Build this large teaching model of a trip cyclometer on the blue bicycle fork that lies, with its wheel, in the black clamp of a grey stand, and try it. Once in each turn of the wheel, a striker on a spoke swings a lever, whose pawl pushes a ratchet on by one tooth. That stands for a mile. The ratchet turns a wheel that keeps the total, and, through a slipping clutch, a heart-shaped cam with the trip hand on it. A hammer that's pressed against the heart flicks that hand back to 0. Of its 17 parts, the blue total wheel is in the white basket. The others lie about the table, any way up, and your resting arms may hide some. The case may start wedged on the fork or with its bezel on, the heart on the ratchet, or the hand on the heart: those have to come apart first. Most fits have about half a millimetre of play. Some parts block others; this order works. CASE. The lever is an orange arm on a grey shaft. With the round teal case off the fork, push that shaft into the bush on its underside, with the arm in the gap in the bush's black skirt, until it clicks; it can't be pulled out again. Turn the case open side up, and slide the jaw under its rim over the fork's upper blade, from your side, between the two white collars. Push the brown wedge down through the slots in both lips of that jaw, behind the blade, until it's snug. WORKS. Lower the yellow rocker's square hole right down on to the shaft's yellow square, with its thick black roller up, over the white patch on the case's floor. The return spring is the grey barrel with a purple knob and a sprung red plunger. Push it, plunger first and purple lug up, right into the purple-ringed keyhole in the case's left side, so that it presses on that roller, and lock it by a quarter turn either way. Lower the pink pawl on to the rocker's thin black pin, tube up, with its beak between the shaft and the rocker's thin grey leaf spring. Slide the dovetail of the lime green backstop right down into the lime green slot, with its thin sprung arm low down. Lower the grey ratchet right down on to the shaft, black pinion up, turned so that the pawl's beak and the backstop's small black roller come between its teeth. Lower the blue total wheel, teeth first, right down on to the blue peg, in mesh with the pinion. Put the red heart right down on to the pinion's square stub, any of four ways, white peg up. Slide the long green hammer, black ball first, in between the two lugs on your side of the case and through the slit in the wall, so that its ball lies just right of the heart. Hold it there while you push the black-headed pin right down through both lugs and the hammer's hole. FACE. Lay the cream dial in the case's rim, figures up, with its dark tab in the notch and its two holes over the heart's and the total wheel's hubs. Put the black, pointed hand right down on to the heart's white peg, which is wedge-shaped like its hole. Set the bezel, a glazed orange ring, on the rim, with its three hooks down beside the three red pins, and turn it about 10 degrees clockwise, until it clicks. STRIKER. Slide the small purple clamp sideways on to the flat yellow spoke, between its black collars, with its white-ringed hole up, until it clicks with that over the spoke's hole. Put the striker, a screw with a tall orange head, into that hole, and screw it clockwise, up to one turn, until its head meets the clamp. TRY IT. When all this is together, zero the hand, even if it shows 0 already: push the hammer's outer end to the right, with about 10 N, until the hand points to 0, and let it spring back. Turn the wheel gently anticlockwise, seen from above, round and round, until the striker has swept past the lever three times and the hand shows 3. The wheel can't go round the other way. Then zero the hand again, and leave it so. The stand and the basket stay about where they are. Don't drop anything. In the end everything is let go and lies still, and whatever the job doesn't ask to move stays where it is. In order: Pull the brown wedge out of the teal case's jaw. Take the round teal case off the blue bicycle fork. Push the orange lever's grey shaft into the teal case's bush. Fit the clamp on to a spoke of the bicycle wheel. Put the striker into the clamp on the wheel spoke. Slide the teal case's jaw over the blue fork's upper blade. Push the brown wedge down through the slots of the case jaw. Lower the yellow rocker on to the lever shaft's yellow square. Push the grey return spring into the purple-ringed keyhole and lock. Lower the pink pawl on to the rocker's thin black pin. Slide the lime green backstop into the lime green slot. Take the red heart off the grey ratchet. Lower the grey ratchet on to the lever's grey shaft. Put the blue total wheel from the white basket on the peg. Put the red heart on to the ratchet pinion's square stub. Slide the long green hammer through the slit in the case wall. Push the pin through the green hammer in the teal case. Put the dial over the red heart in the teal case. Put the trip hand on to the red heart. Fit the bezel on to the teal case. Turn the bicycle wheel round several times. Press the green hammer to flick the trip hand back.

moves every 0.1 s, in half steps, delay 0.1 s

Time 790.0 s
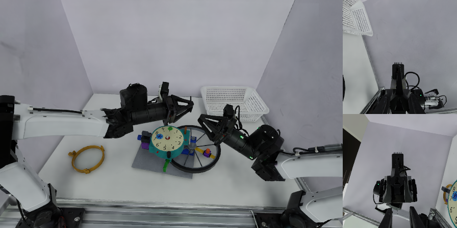C541 R525590352417473548487595529022 L519587362595503531513406470020

hold
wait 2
R503512516505504487500
R506520530512510473500
R510528542519516460500
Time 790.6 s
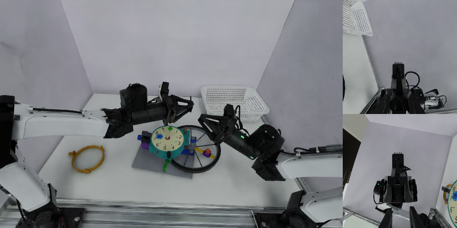C541 R526592354416476550490595529022 L519587362595503531513406470020

R509524544524516453500
R509518544528514453500 L496514505500496511490
R511516545529512451500 L493528512502492524490
R514520542530510449500 L501546520500490539490
